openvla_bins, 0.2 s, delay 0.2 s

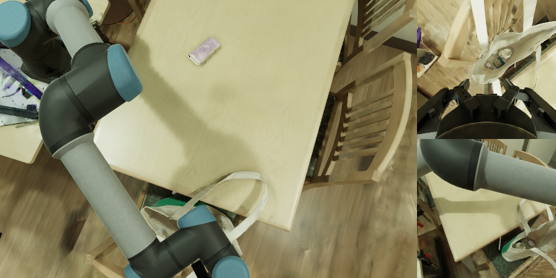R 48 344 932, 0 23 97, -47 -86 20, 85. Camera 1119, 0 -23 -97

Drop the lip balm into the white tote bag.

128 128 128 128 128 128 255
